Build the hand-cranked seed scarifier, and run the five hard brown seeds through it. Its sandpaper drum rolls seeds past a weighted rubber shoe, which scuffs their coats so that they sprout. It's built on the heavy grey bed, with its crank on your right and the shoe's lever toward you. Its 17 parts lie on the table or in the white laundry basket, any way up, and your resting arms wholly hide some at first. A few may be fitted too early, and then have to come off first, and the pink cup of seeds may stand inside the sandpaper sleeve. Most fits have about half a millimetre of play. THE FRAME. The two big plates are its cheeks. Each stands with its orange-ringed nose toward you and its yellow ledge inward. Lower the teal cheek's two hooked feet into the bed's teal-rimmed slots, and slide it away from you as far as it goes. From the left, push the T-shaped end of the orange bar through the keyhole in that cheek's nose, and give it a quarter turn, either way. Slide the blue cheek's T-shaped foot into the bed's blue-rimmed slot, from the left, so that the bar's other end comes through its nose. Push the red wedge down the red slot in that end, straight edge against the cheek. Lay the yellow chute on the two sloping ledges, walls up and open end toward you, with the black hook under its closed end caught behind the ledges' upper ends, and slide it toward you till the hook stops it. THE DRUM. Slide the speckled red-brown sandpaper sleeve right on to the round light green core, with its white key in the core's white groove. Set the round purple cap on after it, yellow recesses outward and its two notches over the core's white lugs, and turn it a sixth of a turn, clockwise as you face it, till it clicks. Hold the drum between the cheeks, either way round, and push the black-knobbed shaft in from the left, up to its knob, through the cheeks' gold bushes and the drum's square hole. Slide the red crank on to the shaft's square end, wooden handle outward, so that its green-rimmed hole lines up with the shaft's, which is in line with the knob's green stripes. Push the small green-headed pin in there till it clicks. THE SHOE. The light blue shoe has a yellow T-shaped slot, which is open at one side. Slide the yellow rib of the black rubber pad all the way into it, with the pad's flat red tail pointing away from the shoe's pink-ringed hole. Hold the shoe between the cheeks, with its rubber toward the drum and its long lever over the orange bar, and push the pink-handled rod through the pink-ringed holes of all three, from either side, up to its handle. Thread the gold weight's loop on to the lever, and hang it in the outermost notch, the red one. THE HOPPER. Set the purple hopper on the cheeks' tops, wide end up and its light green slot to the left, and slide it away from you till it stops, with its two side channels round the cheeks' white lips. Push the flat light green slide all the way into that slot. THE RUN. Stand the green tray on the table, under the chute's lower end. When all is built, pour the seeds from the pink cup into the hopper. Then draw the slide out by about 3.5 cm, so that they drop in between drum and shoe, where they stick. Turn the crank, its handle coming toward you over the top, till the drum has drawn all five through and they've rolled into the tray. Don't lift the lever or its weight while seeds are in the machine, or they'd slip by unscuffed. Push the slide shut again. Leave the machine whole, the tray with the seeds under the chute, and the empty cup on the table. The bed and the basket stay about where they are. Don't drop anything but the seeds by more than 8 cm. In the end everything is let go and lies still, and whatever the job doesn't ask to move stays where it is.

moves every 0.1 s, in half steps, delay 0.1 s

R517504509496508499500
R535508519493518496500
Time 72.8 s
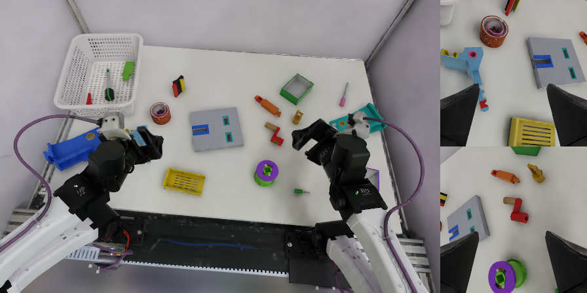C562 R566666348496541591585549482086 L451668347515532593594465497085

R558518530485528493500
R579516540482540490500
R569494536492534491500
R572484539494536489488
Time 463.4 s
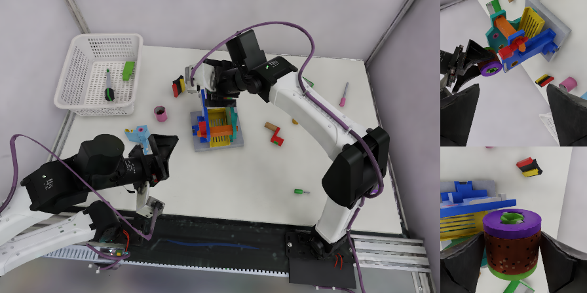C562 R496650379436567537493447584067 L469650327573555541444582490085

R497514506493500501490
R497514506
R496514504
R497510503
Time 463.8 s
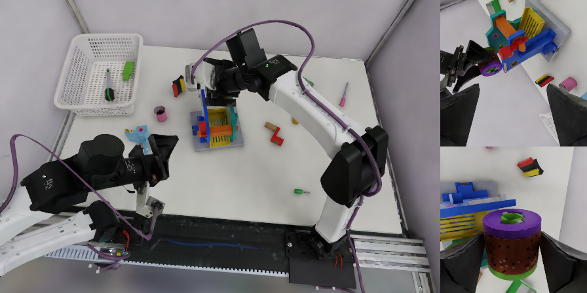C562 R496651380436568535494449586067 L469650327573555541444582490085

R497506500
hold
hold
hold
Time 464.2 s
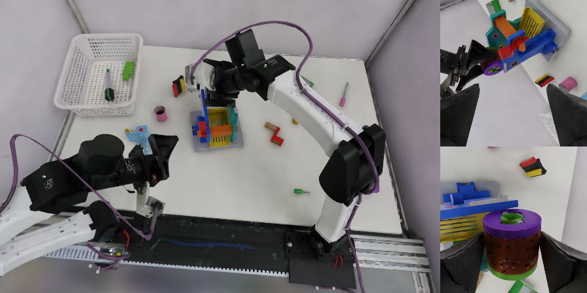C562 R495652380436568535493450586067 L469650327573555541444582490085

R496502499500500497490
R494508497499498493490
R494508497500498492490
R494510497499498490490
R494512494500498489490
R494512494500498489490
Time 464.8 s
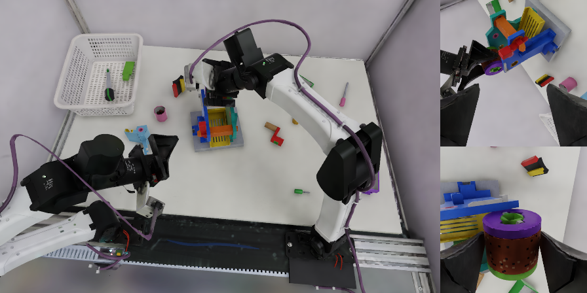C562 R495653380437570533493452587067 L469650327573555541444582490085

R494514494500498489490
R497516497499498487490
R496520496497498486490
R497522494496498484490
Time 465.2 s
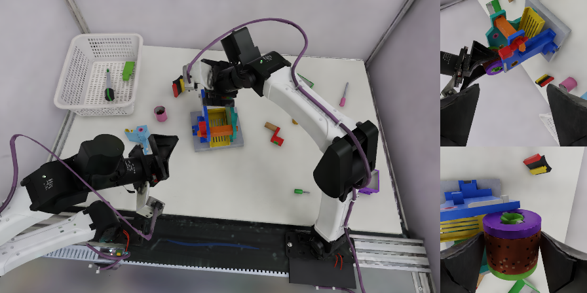C562 R495654381439572532492454588067 L469650327573555541444582490085

R499526493496496484490
R497528491493496484490
R499530490493496484490
R497530491492496486490
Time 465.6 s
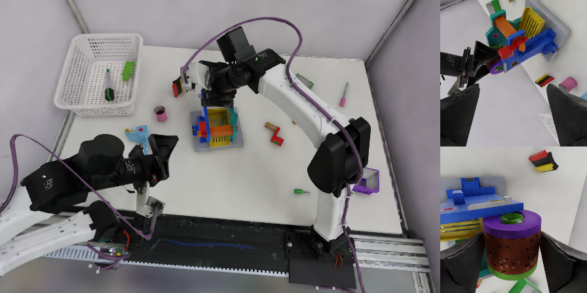C562 R494657381442576529490458590067 L469650327573555541444582490085

R499532490489496486490
R502532490489496486490
R500532489487496487490
R502532487487494487490
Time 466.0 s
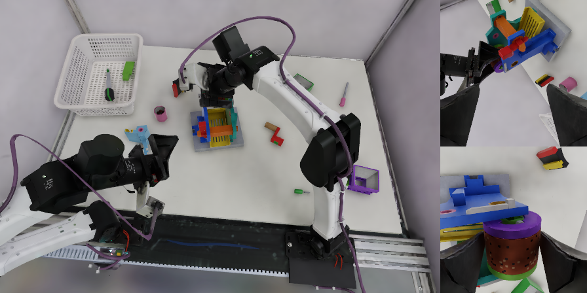C562 R494661381445580525488463592067 L469650327573555541444582490085

R502528487489496489490
R503524489490496490490
R503524486490496490490
R503522489489496491490
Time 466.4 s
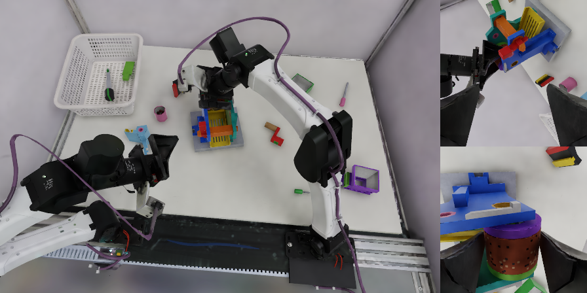C562 R494665381448583521487468594067 L469650327573555541444582490085

R503522489489494491490
R503518489490494493490
R503514486493494496490
R503508486494496497490
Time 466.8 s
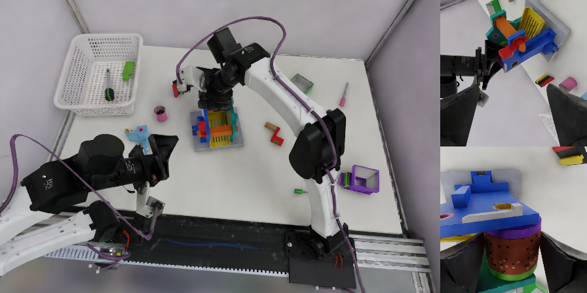C562 R494667381450585518486472595067 L469650327573555541444582490085

R503504489497496497490
R503504489497496497490
R503504489497496497490
R503504489
R502504490
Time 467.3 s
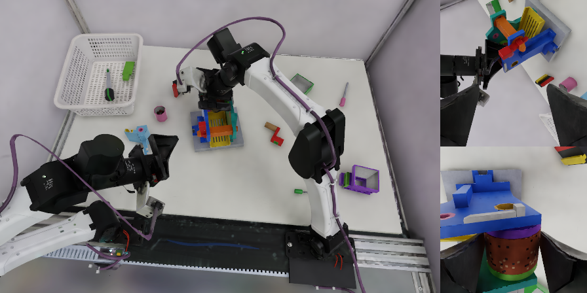C562 R494667381450585517485472595067 L469650327573555541444582490085

R500504492
R501502493
R500502494
R500502494
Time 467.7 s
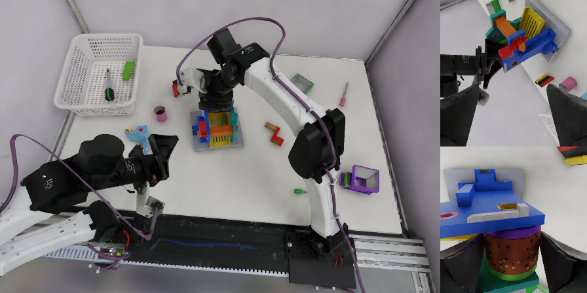C562 R494667380450585516484473595067 L469650327573555541444582490085

R500502494
R500502497
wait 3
L493500510494490497500
L487502521490482496500
L476506535483468491500
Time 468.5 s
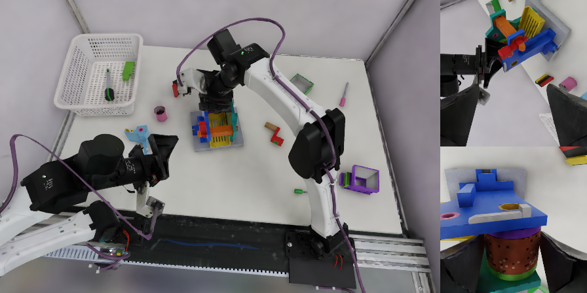C562 R494668380450585516484473595067 L469650328572555543444582488085

L470506544478460486500
L466502548476454481500
L461500549476450479500
L463498548476450476500
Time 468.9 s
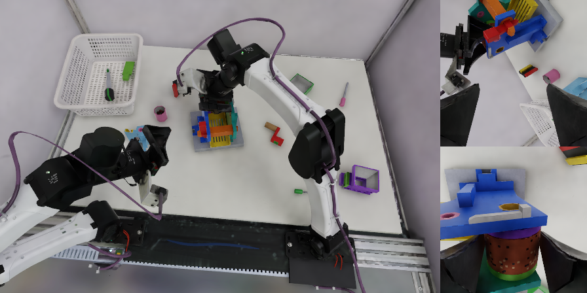C562 R494668380450585516484473595067 L463653334564558551452582468085

L461496546478450474500
L459494546479448473500
L459492543480448472500
L457490542482448470495
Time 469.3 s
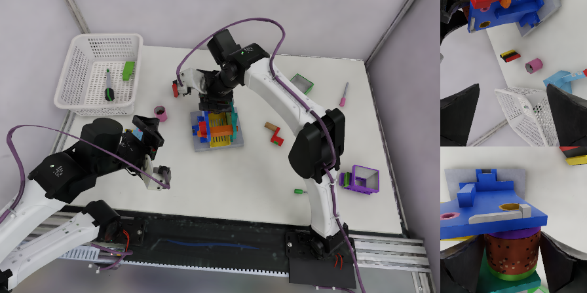C562 R494668380450585516484473595067 L456656340555559559470580448085

L457488542485448470495
L454484542485448470494
L454482542486448469500
L453478541486448469495
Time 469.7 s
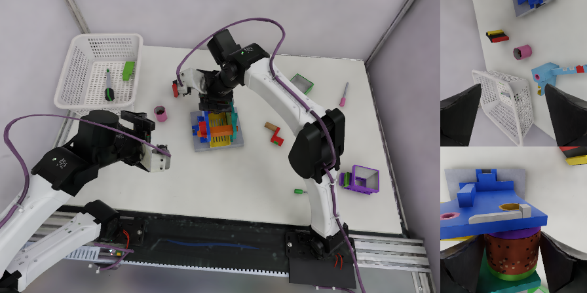C562 R494668380450585516484473595067 L449658346545560566493576435079

L457480539489448469500
L459478538489448469495
L459480538489448469500
L456478541489448469495
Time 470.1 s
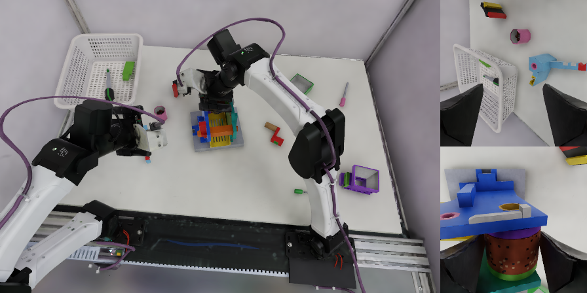C562 R494668380450585516484473595067 L443658350537562570515570430074

L454478542489448469500
L457478542488448470494
L459478543488448470500
L461480546488448470494
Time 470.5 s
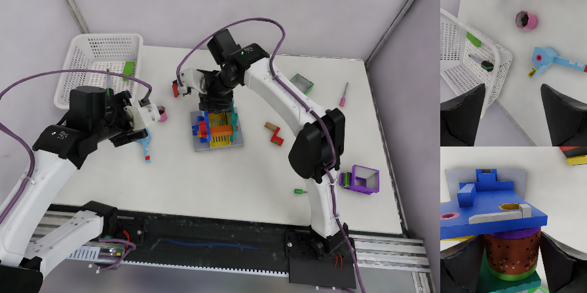C562 R494668380450585516484473595067 L436658357525565572543559432068

L461482546488446470500
L460486548485446470493
L461484549486446472495
L459490549485446473494
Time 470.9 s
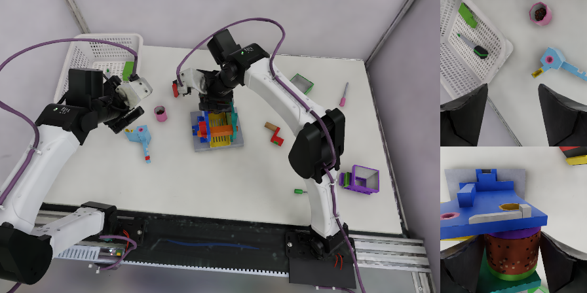C562 R494668380450585516484473595067 L430658366515569570566546440061

L459498546482446473500
L459504546482446473500
L459506549482446473500
L460512551483446474500
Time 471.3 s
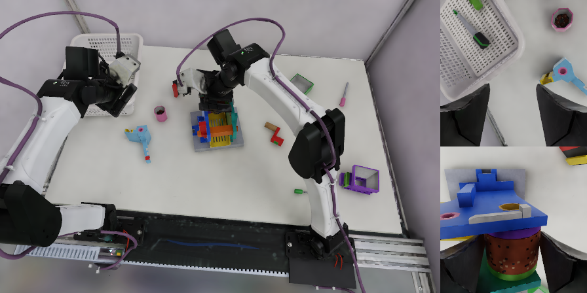C562 R494668380450585516484473595067 L425660375507575566583532455058

L457516551482446476500
L456522552482446476500
L453524552482444476500
L451530550482444479500
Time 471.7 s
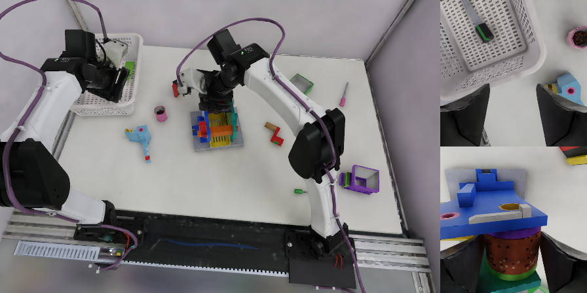C562 R494668380450585516484473595067 L418664385500580559595519474058

L453536549482444479500
L452540545483444480500
L449544542483442480500
L463528525487456487500
